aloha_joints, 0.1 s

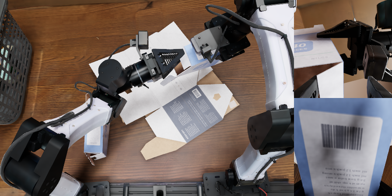R joints 0 105 113 -90 -15 -112, 362 -203 248, 16 25 -95, 91 34 25, 61. L joints -33 98 49 57 38 -81, 329 -96 279, 30 -95 11, -26 3 96, 51. Camera 9 -30 870, 33 4 -94, -7 -99 -7
[-0.585, 1.710, 0.848, 0.992, 0.666, -1.407, 0.50, 0.003, 1.828, 1.972, -1.566, -0.268, -1.953, 0.60]

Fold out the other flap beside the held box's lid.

[-0.592, 1.580, 0.894, 0.685, 0.631, -1.323, 0.49, 0.003, 1.828, 1.972, -1.566, -0.268, -1.953, 0.19]
